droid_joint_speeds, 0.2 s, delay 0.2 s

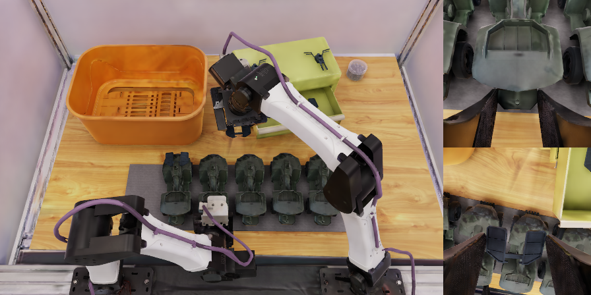R joints 43 118 120 -66 13 29, 354 -5 190, 46 12 -88, 21 -98 -3, 64. L joints -88 99 45 -34 -66 -89, 149 56 43, 91 3 -41, 3 -100 -1, 42. Camera -183 21 969, 51 2 -86, 1 -100 -1

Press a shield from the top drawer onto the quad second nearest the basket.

[0.17, 0.14, 0.04, 0.02, 0.09, 0.20, 0.41, 0.00, 0.00, 0.00, 0.00, 0.00, 0.00, 0.65]
